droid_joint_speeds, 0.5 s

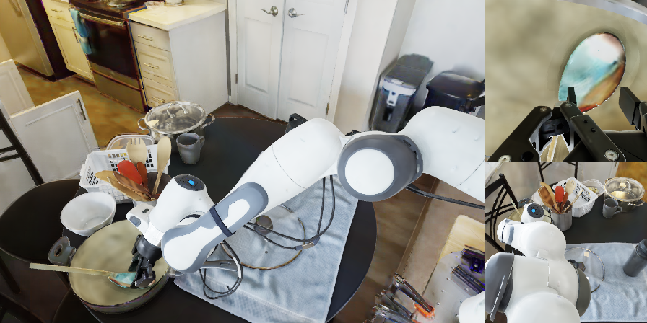R joints 6 79 29 -66 -7 164 -47, 735 390 46, 26 46 -85, -87 48 -1, 50. Camera 209 552 834, 50 -58 -64, -76 -65 -1

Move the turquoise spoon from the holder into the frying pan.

[-0.25, -0.57, 0.08, -0.65, 0.00, 0.04, 0.09, 0.00]
